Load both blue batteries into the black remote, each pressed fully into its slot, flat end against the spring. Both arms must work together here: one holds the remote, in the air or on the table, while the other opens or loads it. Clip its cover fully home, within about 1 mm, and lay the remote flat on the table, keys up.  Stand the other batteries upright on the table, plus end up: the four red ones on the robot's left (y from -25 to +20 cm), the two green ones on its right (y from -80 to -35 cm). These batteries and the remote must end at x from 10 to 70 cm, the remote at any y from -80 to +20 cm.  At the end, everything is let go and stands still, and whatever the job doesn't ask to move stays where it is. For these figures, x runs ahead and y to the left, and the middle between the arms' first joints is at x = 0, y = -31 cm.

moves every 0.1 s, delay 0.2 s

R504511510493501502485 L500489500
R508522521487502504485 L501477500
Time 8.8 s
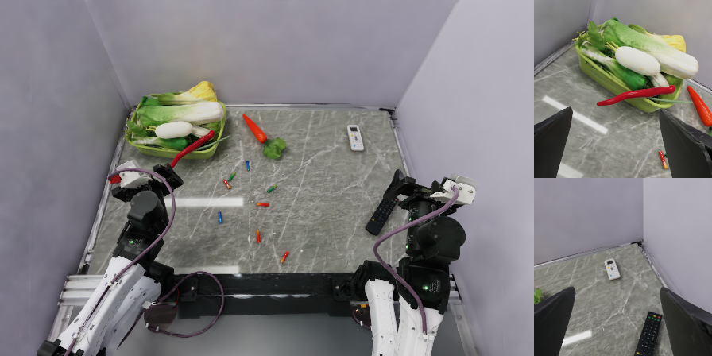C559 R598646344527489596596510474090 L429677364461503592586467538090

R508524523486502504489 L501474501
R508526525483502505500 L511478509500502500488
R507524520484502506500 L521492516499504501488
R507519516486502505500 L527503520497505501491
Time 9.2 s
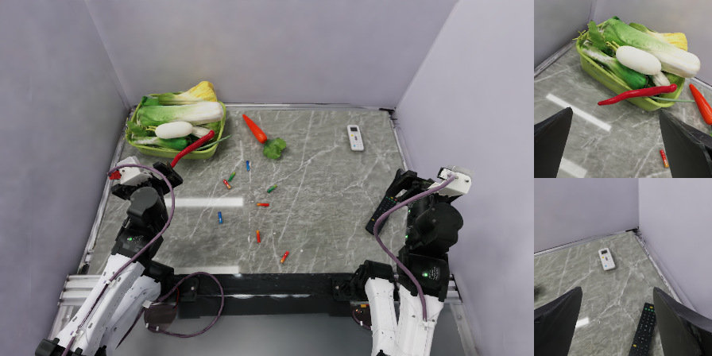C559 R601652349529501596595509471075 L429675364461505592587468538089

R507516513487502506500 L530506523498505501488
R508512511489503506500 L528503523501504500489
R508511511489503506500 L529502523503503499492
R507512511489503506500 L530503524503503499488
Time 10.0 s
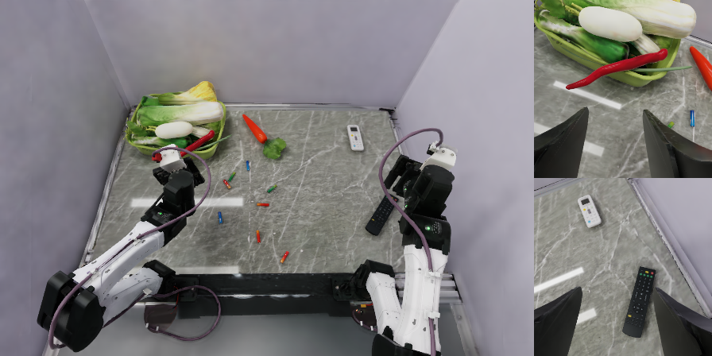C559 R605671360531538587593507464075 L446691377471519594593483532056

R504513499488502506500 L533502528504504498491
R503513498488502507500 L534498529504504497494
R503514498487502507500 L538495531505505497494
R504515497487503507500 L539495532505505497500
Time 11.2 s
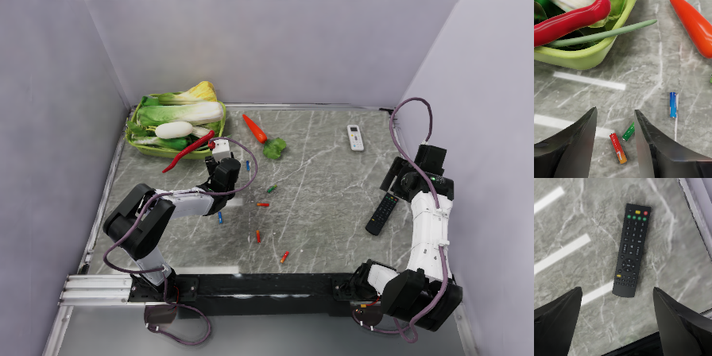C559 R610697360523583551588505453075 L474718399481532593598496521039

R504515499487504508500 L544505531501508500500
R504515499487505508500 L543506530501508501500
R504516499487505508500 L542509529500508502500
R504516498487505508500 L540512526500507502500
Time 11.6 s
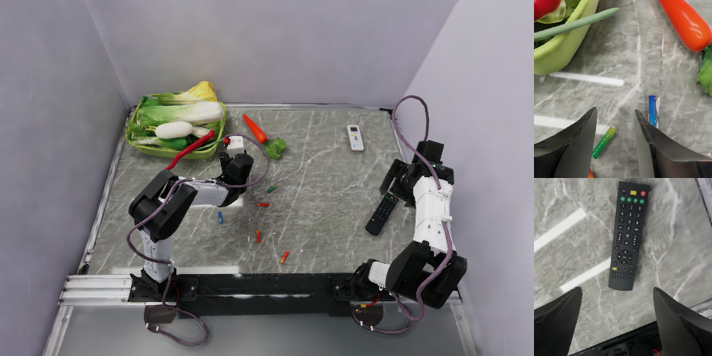C559 R611705360518591538587504450075 L482724406485534593599499516039

R505519498484506509500 L532514519500506501500
R505522498482506510500 L523514512501504501500
R504515498487506508500 L515506506502503500500
R502514497487506508500 L513494507504503498500
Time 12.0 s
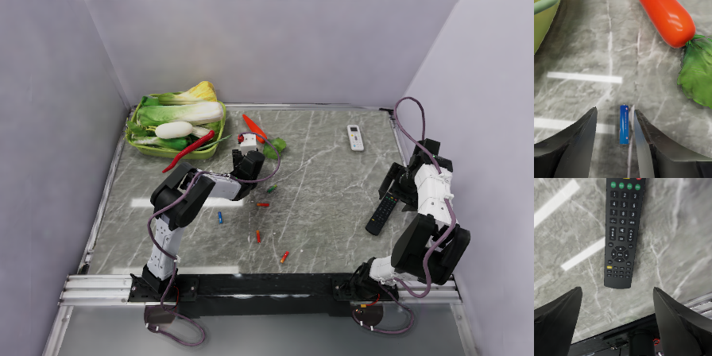C559 R613713360511597522585502447075 L491732413488537592599502512039

R501510496489506507500 L514484509506502497500
R502510498489505507500 L513483508506502497500
R502509497490505506500 L513483508506502497500
R501506497494504504500 L512484508505502497500
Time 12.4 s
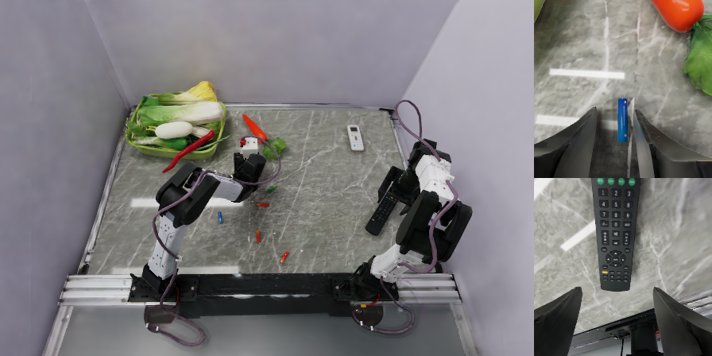C559 R614721360504600506582500443075 L491736412488539591599504511039

R501502497497503502500 L511485507505502497500
R500500499499503501500 L508489505503501498500
R501503499 L504495502
R500506498499502502500 L502498500
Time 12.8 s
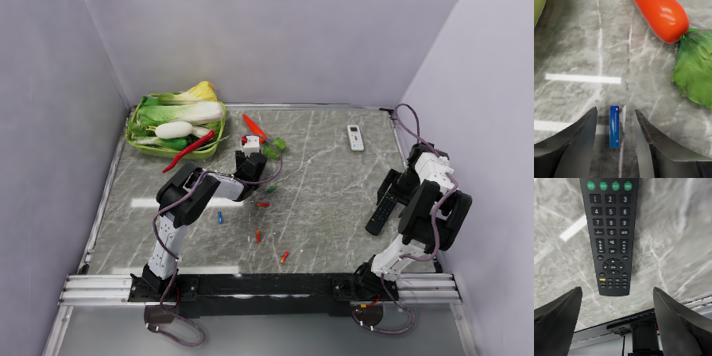C559 R614724359502600501581499442075 L494733414491535593600501510039

R500508498
R500508497
R500505496
R500503496
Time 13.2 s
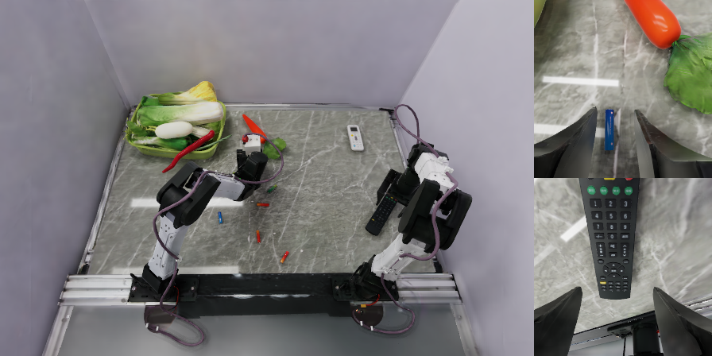C559 R614726360501600501581499442075 L494732415491535593600501509039

R499501496
R499501496
R499501495
R499501495
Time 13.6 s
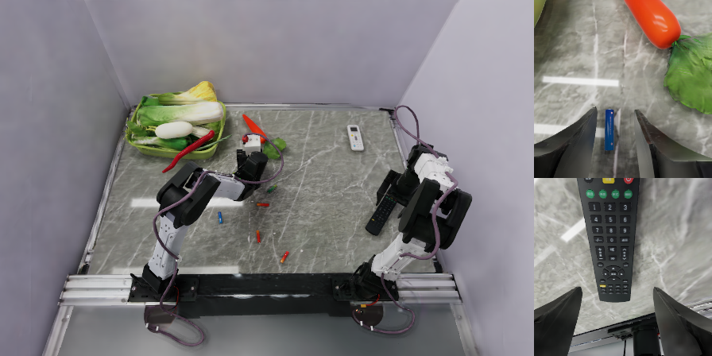C559 R615727360501600501581500441075 L494732415491535593600501509039

R499500496
R499500497
R499499498
hold
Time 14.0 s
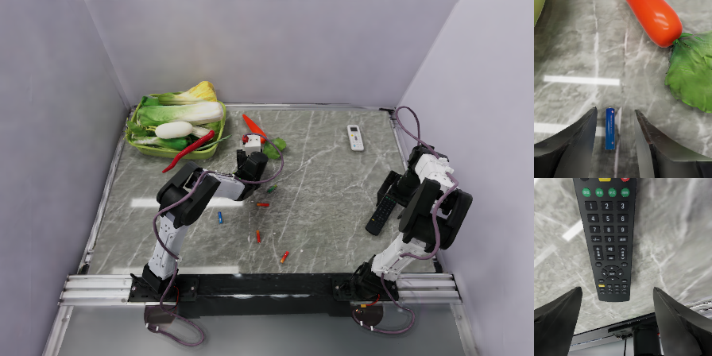C559 R615727359501600501581500441075 L494733414491535593600501509039

hold
R494499499500501500500 L497496495501498499500
R489499498 L494494490501496499500
R489507499 L494494490501496500500
R492514500 L493495491501496500500
R495518503 L491499493500496500500
R498519507503500498500 L490502494500497500500
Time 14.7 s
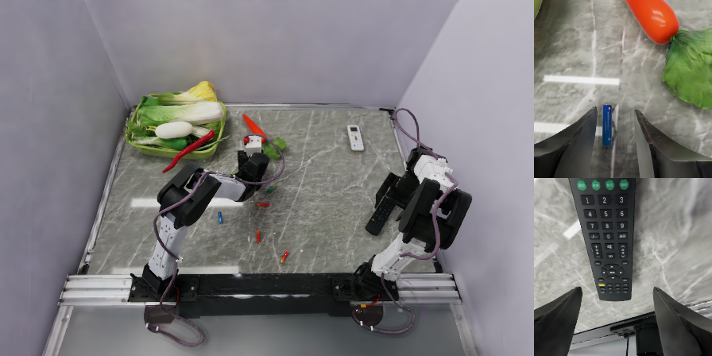C559 R613729357499600499579500439075 L495733413491535593600501509039

R499516509503500498500 L489503495500497500500
R500515510503500498500 L490505495500497500500
R500513509503499498500 L490507495500497500500
R500512509503499498500 L490509495500497500500
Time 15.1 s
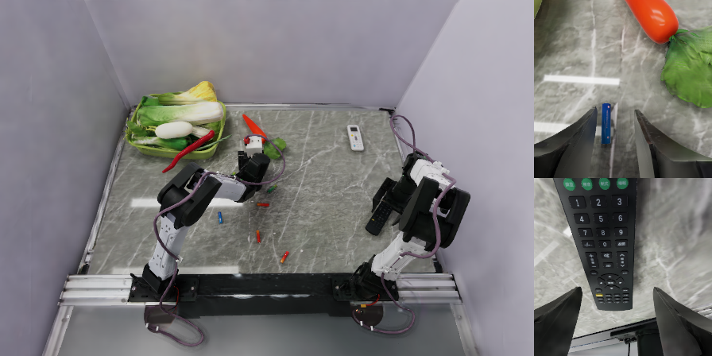C559 R612734356499600498579499438075 L496733413491535593600501510039

R499510508503499498500 L490510495500497500500
R499510508503499498500 L490512495500497500500
R499510507503499498500 L490515495500497500500
R499508507502498498500 L490515495500497501500
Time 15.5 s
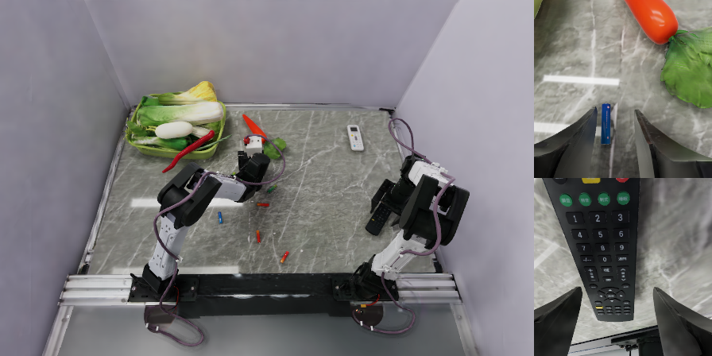C559 R612737357499600498578500438075 L496733413491535593600501510039

R499505507 L489517494500497501500
R499503507 L489519494499497501500
R499501507502499499500 L489519494499497502500
R499501506 L489517494499497502500
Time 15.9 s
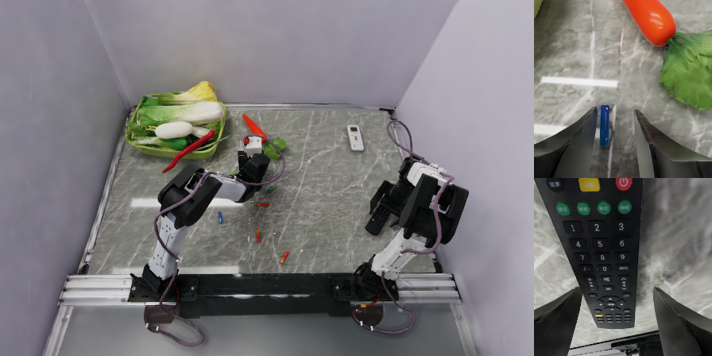C559 R612739357499600498579500438075 L496733413491534594600499510039

R499501506502499499460 L489515494499497502500
R499501506502499499460 L489514494499497502500
R500501504502499499460 L489514494498497502500
R500500503501500499460 L489514494498497502500
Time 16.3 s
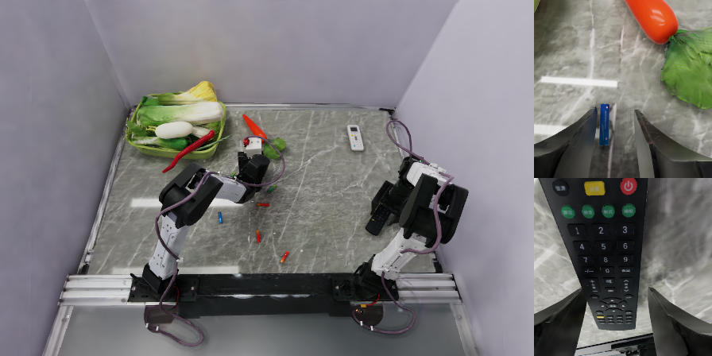C559 R612739358499600500579500439047 L496734413491534594600499510039

R501500502501500499460 L490513494498497502500
R501500502501500499460 L493509497
R501500502 L496504499
R501500502 L498501500
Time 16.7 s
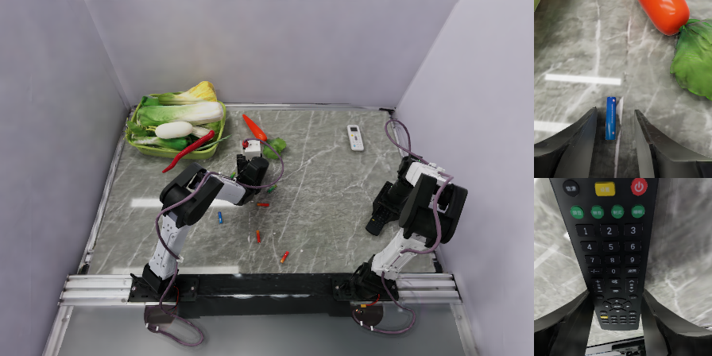C559 R612739358499600500579500439048 L494736412489535593599502511039

R501500502
hold
hold
hold
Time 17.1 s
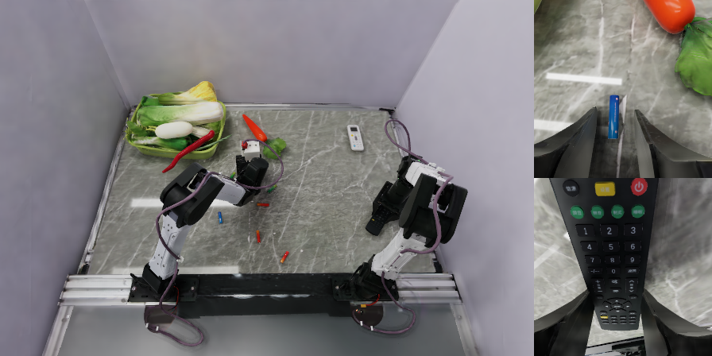C559 R612739358500600500579500439048 L493737412488535593599501513039

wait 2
L499501500500501500462
L499501500500501500462
L500501500500501500476
L501500500500501500492
L502500500500501500492
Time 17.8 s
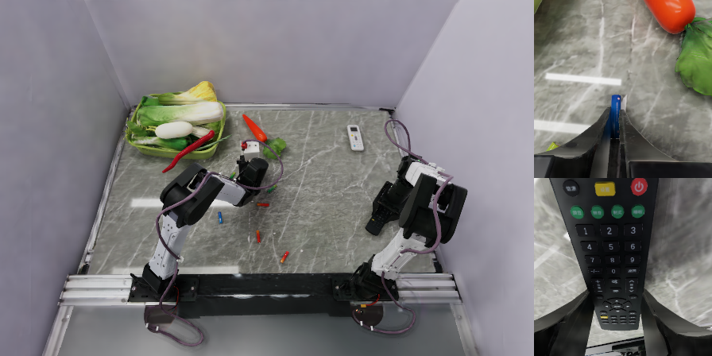C559 R612739358500600500579500439048 L493737412488534593599501513009

L501501500499501500492
L501487500
L501473499
L506466495497505502492
L511459492495509504492
L518458490494515505492
L523460489493520507492
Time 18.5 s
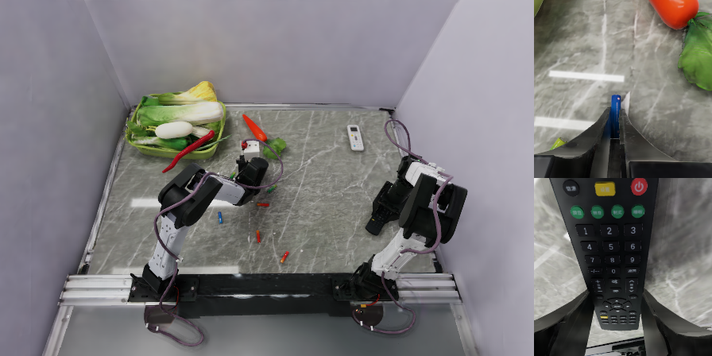C559 R612739358500600500579500439048 L492735410488538592599505511009

L528464487493524508492
L533467485492527509492
L535467484493528509492
L536465484493529508492
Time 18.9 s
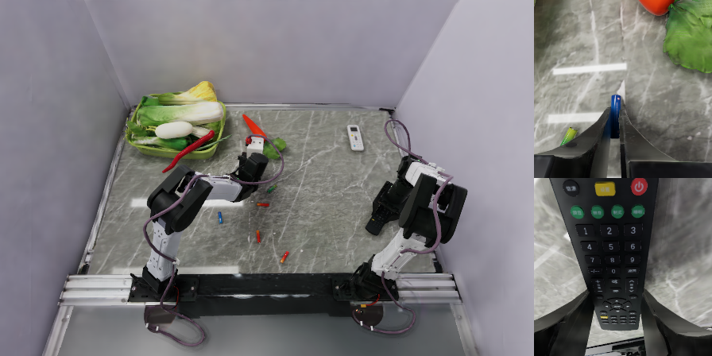C559 R612739358500600500579500439048 L495732405499548588599514493009

L536464483494529508492
L536464482494529507492
L536465482494529506492
L535467481494530506492
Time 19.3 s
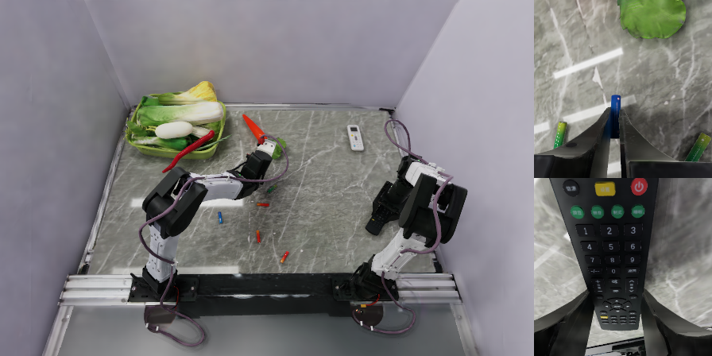C559 R612739358500600500579500439048 L502730400515558580592521468009

L534468481495530505492
L533468480495531504492
L534468478496531503492
L535467478496532502492
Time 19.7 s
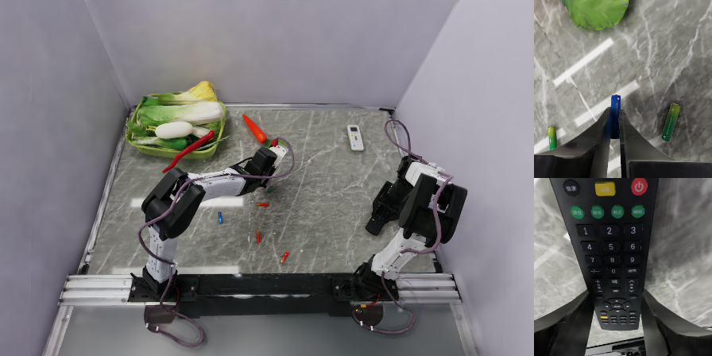C559 R612739358500600500579500439048 L509730394528568568579523444009

L536467477496532501492
L536468477496532501492
L535471476496532500492
L534476475495533500492
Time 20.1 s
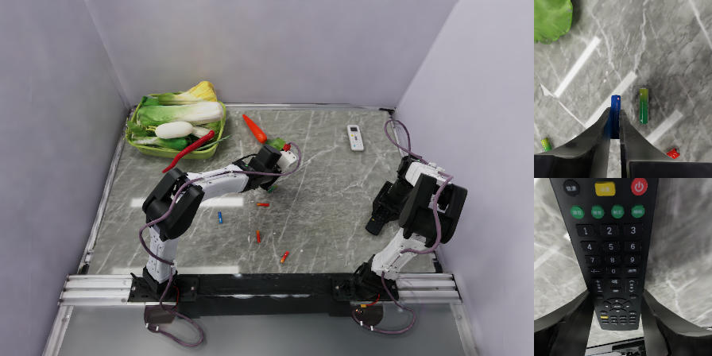C559 R612739358500600500579500439048 L516727389540574553561521424009

L534482473494533500492
L534486472493533500492
L534490470493533499492
L533491468493534498492
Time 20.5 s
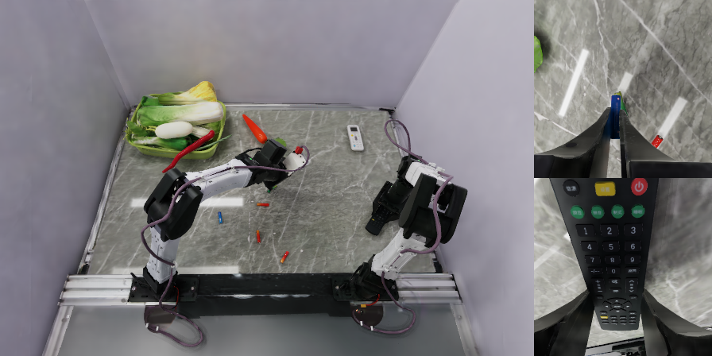C559 R612739358500600500579500439048 L523723384552577537538518409009

L532490468493534497492
L533488468493534495492
L534487468492533494492
L533488466492533493492
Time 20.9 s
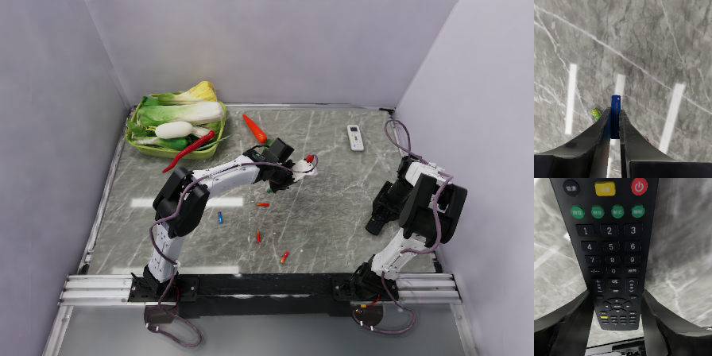C559 R612739358500600500579500439048 L529725378558580519516512402009

L533488464491533492492
L532488462491533490492
L532487462490533489492
L532487461489532487492
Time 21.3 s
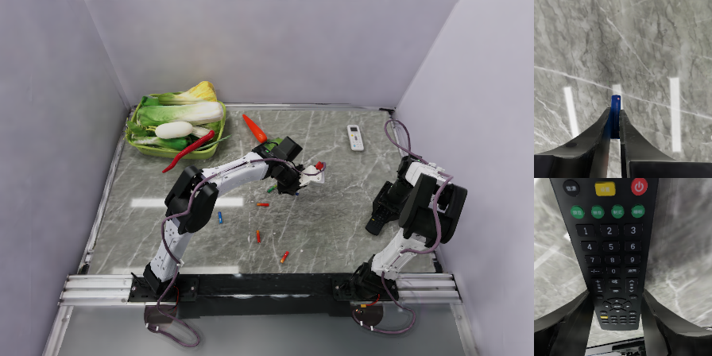C559 R612739358500600500579500439048 L537725372563578497490505401009

L532486460489531486492
L531487458488531484492
L531487457487530483492
L531487457487529481492
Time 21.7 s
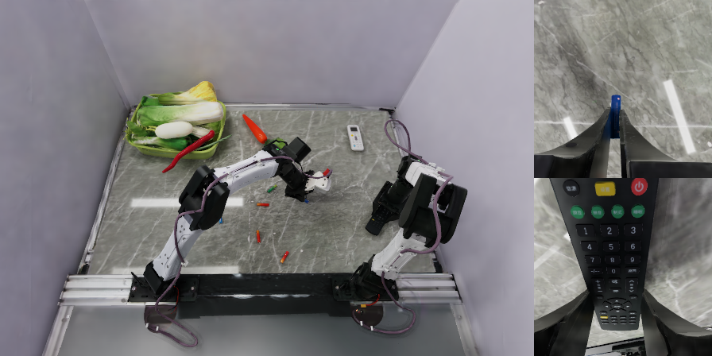C559 R612739358500600500579500439048 L545726365565572475465499406009

L531487457486528480492
L530487456485526480492
L523484464487520483492
L519484466487518484492
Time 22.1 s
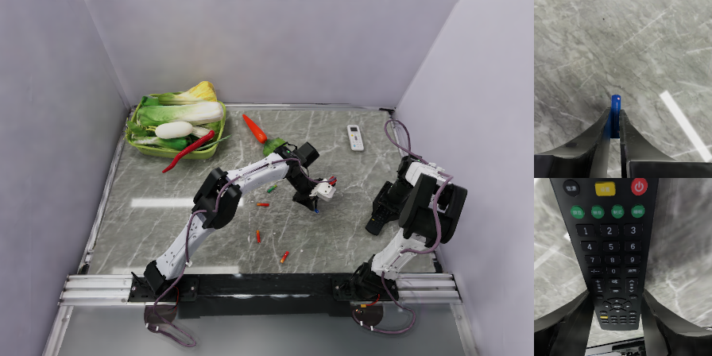C559 R612739358500600500579500439048 L555729357565558451441498419009

L516482468488515484492
L517481471488514484492
L514483473489512486492
L511485477491509489492
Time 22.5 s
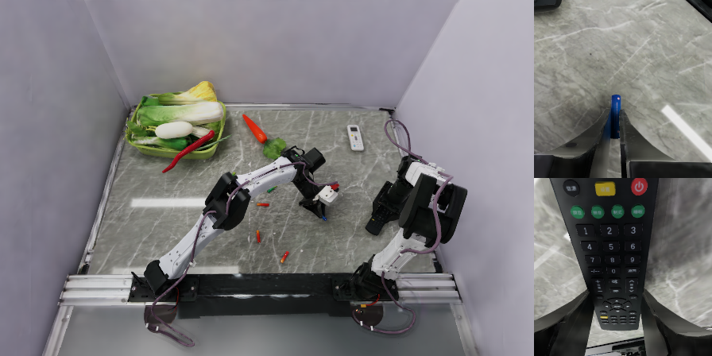C559 R612739358500600500579500439048 L559730352564549440432499426009

L507487481492507492492
L505487484493505493492
L505491485493504494492
L505493486494504495492
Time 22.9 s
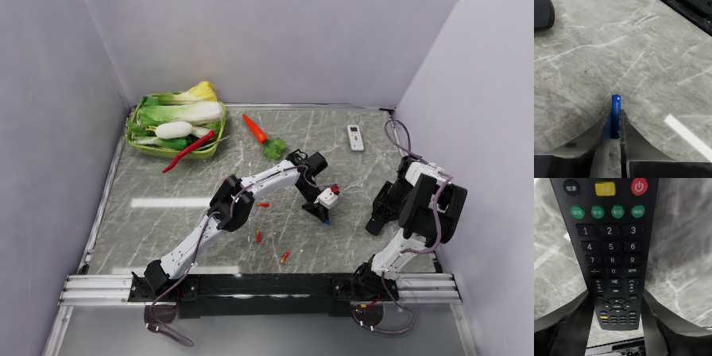C559 R612739358500600500579500439048 L562731349563542435428500431009

L504496485494504495492
L504495485494504496492
L503494485494504496492
L503491486494504496492
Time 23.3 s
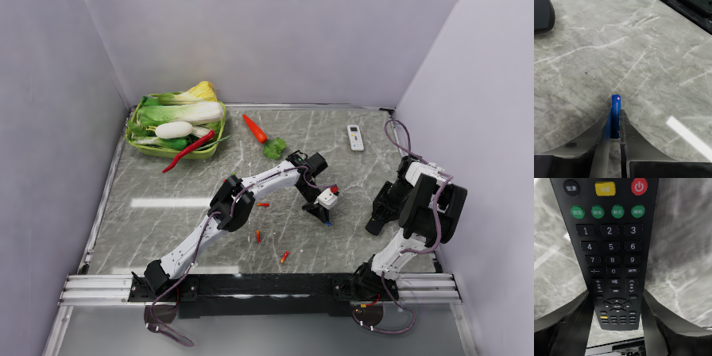C559 R612739358500600500579500439048 L562732349563541434428501431009

L503490486494504496492
L503490486494503496492
L503490486494503496492
L502490488494503497492
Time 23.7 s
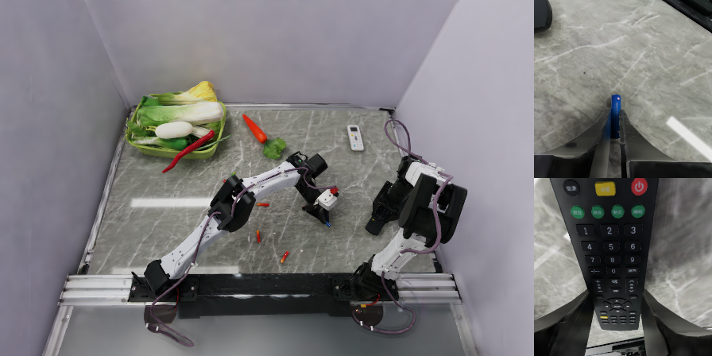C559 R612739358500600500579500439048 L563733349563541434427501431009

L502489491496502498492
L501489496497501498492
L501492500
L501493502
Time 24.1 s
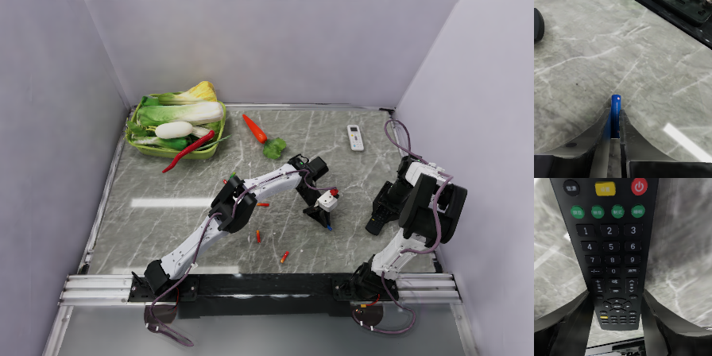C559 R612739358500600500579500439048 L563732345562536430426499433009

L500495503
L500496503
L500498502
L500499502
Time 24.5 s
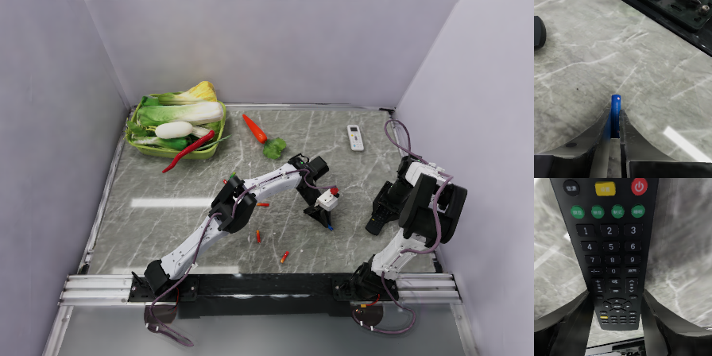C559 R612739358500600500579500439048 L563731345562534430425499433009

L500499502
L500499502
L500499502
L500499502
L500499502
L500499502
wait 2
L500504501
L500509501
L500513502
L500518501
L498520500
L498522499
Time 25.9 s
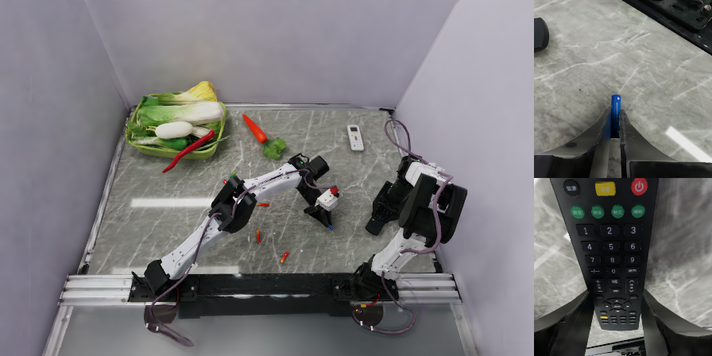C559 R612739358500600500579500439048 L564731345563534430425501433009

L496524498499499503492
L496525498499500503492
L496523498498500504492
L497516499
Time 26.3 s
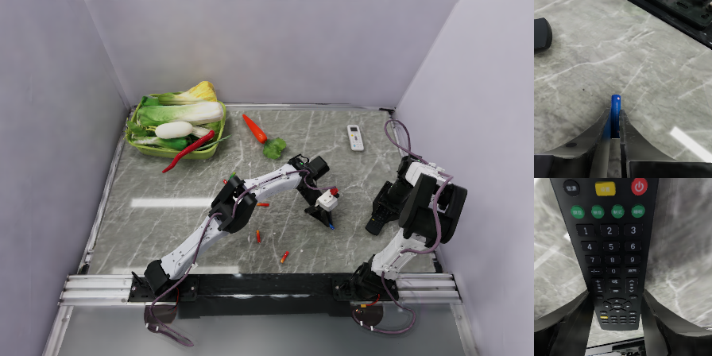C559 R612739358500600500579500439048 L565732345563534430425503433009

L497516499499499503514
L497517499499500503508
L497517499499500503507
L496516498499500503500
